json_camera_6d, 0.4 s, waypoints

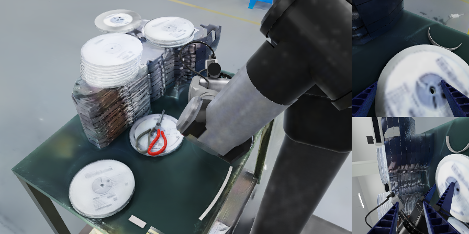R 257 -163 1002, -82 -18 55, 21 79 58, 41. L 143 -83 1109, 15 -7 99, 99 -4 -16, 101. Camera 733, -1 -72 -70
{"right": {"position": [0.257, -0.163, 1.002], "rotation": [0.534, -0.587, 0.609, 0.211, 0.790, 0.576], "gripper": 0.041}, "left": {"position": [0.143, -0.083, 1.109], "rotation": [-0.048, -0.997, -0.067, 0.987, -0.037, -0.156], "gripper": 0.101}}

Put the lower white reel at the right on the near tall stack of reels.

{"right": {"position": [0.342, -0.086, 1.014], "rotation": [0.431, -0.635, 0.641, 0.256, 0.767, 0.588], "gripper": 0.042}, "left": {"position": [0.180, -0.080, 1.104], "rotation": [-0.056, -0.996, -0.070, 0.985, -0.044, -0.167], "gripper": 0.100}}
